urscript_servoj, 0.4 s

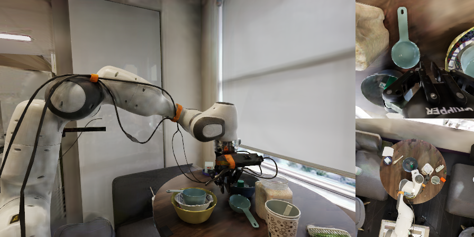R joints 10 10 -17 -106 11 121 -81, 630 -41 87, 11 11 -99, -94 34 -6, 22. Camera 171 -556 418, 44 89 -7, 90 -44 -2
servoj([0.1669, 0.1755, -0.2888, -1.8467, 0.1861, 2.1097, -1.4109])
rq_move(192)

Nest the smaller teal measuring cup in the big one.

servoj([0.1508, 0.2321, -0.2917, -1.8336, 0.2262, 2.1660, -1.3364])
rq_move(170)
